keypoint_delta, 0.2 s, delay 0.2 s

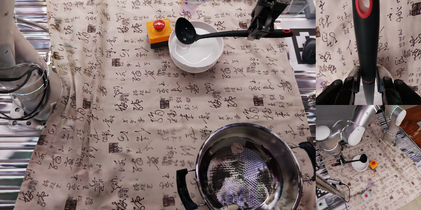R 272 657 481, -8 100 2, -17 0 -99, 23. Camera 832, 0 93 36, 100 0 0

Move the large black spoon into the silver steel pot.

R499497486497500479505499523
